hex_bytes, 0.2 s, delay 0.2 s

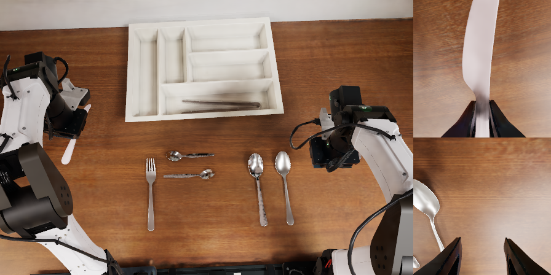R 286 813 255, 0 100 -1, 100 0 1, 40. L -337 797 323, -2 100 -5, 98 1 -19, 13. Camera 898, 0 93 37, 100 0 0

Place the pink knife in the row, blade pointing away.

8AA94381A8118087FA8DB7C996F7EE7F27F77CCFFF
